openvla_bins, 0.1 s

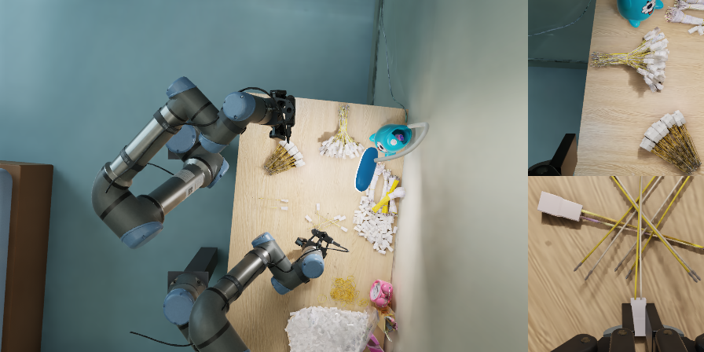R 185 266 1987, 6 -14 99, 87 49 1, 11. L 78 -183 1557, 49 0 87, -2 100 2, 87. Camera 1995, 0 3 -100

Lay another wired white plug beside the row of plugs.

128 129 122 120 123 128 0 128 128 128 128 128 128 255
